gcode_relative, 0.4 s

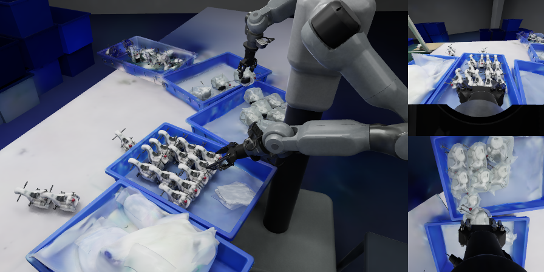R 282 -432 153, 10 -7 -99, 59 81 0, 64. L 286 223 150, 78 -11 -61, -15 -99 -1, 89. Camera 90 1039 923, 21 -76 -62, -96 -28 1

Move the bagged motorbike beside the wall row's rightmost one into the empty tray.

T1 G91 G1 X11.7 Y-45.6 Z-2.3 A0.0 B0.0 C0.0 S22.6
